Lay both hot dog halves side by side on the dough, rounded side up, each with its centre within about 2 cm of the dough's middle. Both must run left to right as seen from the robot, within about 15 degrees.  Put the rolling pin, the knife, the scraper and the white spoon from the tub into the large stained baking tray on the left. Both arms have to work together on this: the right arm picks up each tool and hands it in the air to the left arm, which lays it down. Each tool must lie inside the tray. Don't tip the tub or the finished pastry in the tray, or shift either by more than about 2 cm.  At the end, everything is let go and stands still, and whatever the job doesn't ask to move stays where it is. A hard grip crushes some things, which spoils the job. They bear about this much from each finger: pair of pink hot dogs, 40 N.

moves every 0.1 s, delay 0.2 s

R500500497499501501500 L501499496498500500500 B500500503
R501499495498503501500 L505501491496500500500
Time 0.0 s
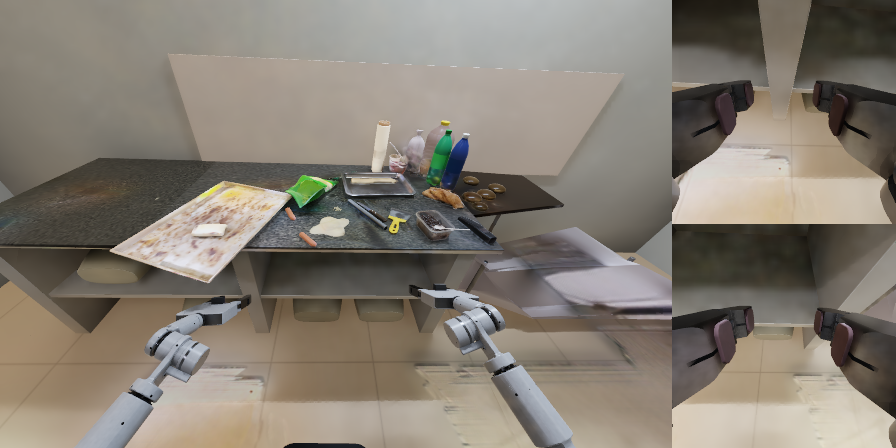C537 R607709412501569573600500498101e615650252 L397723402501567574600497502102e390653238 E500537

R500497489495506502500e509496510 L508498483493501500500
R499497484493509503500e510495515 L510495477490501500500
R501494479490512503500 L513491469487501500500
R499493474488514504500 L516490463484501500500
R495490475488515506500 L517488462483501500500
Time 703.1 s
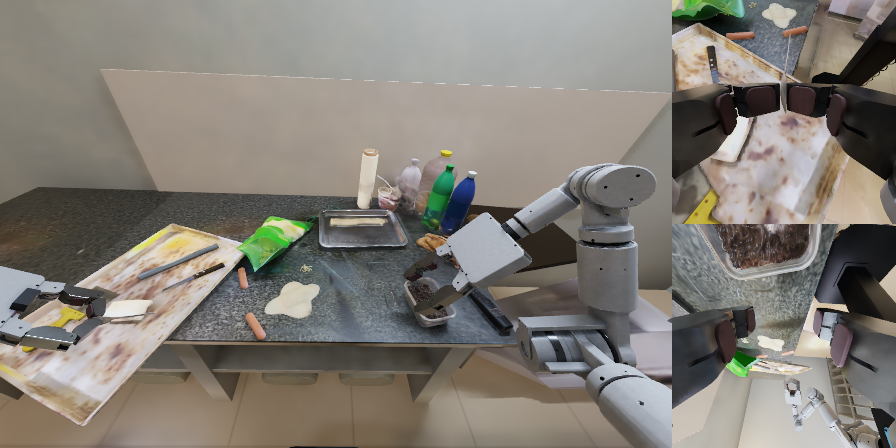C537 R563639354443582502499501400099e633613303 L353647330569569520528500404004e328614263 E500537

L476518488500495500500
L486523495
L493525500
L497526504
L498519505
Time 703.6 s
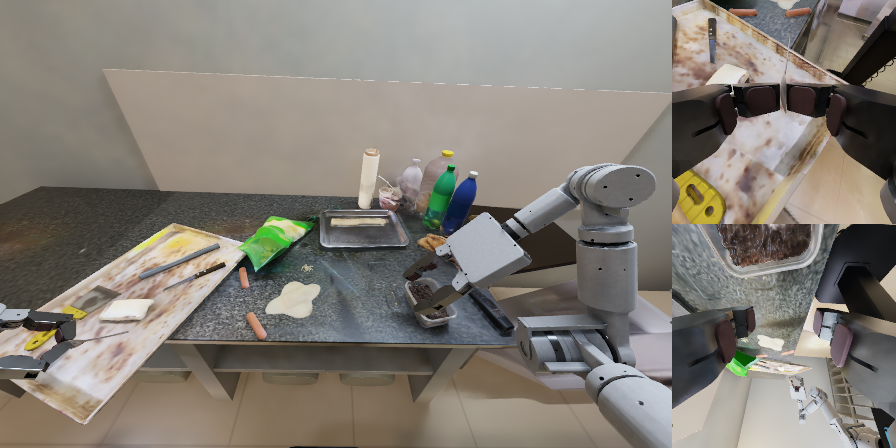C537 R563639354442582502499501400099e633613303 L342659322568569525535499406004e328616256 E500537

L497511504
L497506505
L497505505
L497501505
L496497505
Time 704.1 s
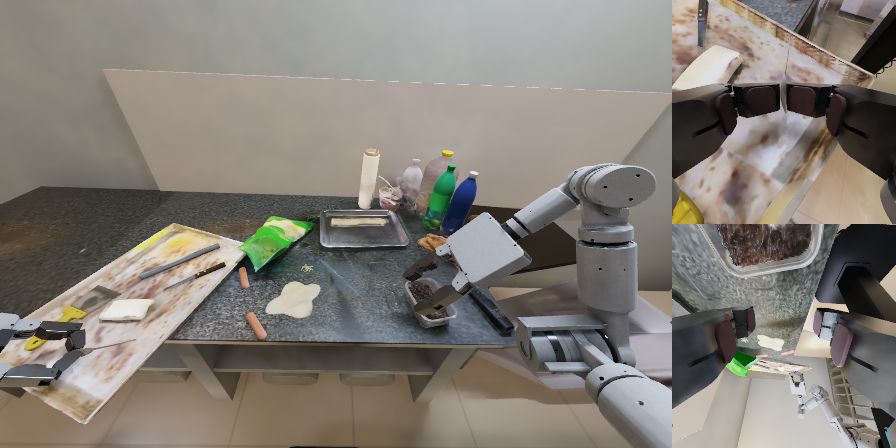C537 R563639354442582502499501400099e633613303 L342667322569568525535499406004e329619254 E500537

L496495506
L497495506
L497496506
L496496505
L497497503
L499498502
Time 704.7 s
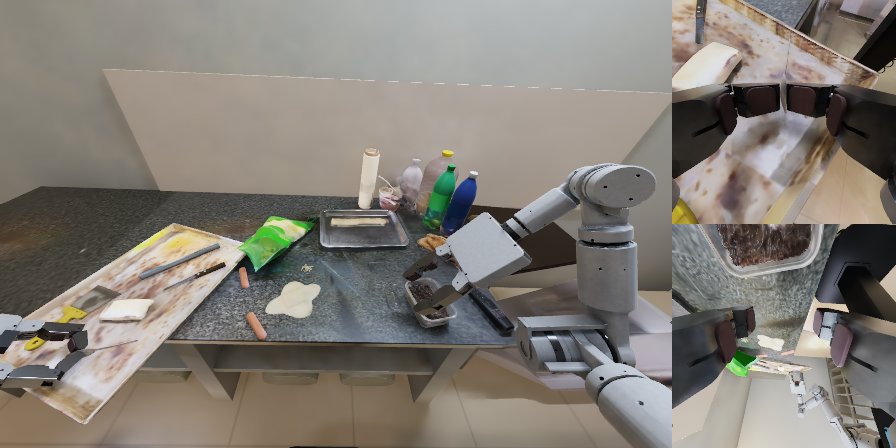C537 R563639354442582502499501400099e633613303 L342668323568569525535499406004e330620254 E500537

L500498502
L499499501
hold
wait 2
L500499500500500500540
L500499500500500500540
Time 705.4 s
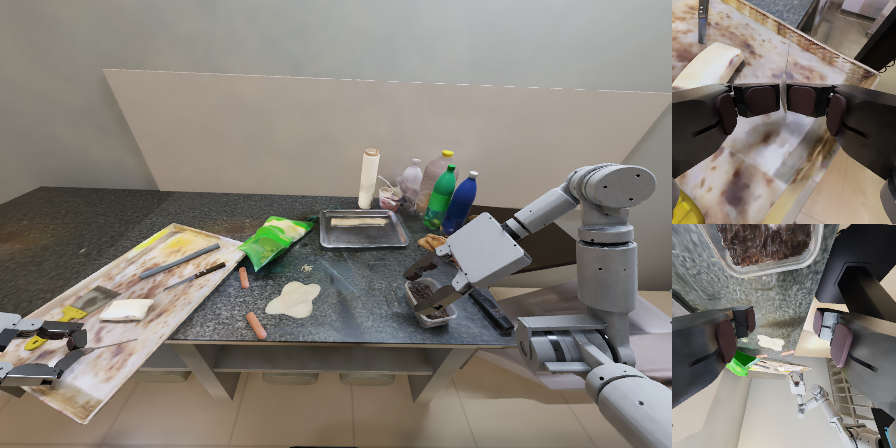C537 R563639354442582502499501400099e633613303 L342668323568569525535499406004e329619254 E500537

L500500500500500500540
L500500500500500500540
L500499500500500500540
L500499500500500500523
L500500500500500500508
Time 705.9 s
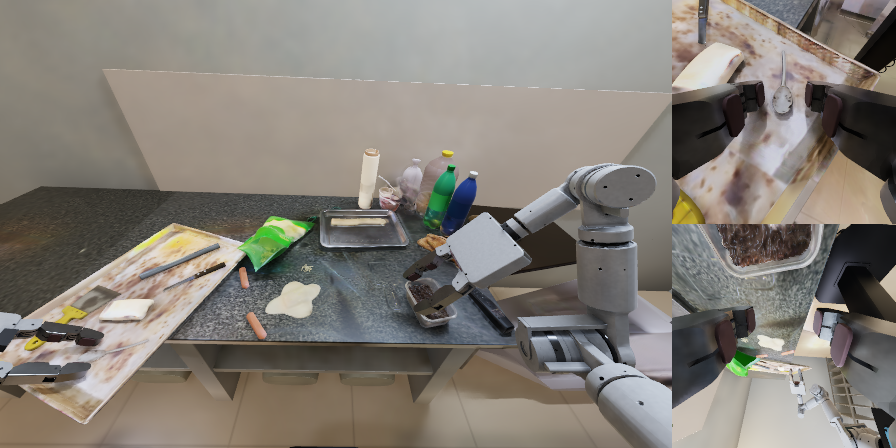C537 R563639354442582502499501400099e633613303 L342667323568569525535500406093e329619254 E500537

hold
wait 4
L499494499
L497488499
L493476498
L490466497
